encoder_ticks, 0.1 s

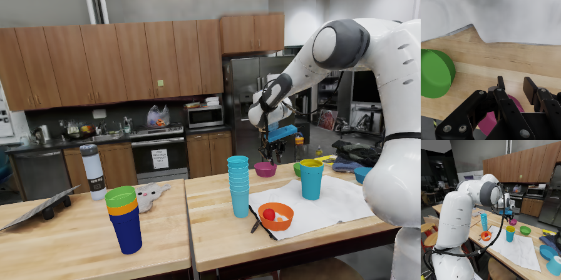R joints -11 21 8 -105 -18 127 8, 636 -72 117, -1 -19 -98, 2 98 -19, 34. Camera -215 454 491, 94 -24 -24, -27 -96 -9
1927,2293,2143,851,1846,3488,2145,34

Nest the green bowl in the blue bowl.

1912,2334,2125,896,1823,3494,2109,33
